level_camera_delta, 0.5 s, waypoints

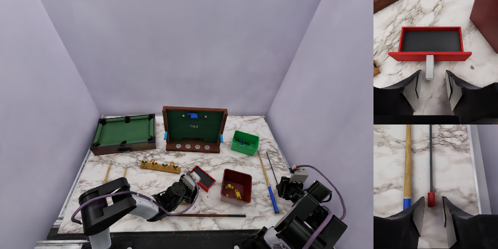R 471 808 348, 5 55 83, 100 -1 -5, 34. L 40 814 347, 63 39 68, 73 0 -68, 41. Camera 840, 1 73 68, 100 -1 0

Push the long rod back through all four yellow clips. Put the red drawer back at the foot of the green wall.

R496511496496500502499 L500499505500500499501
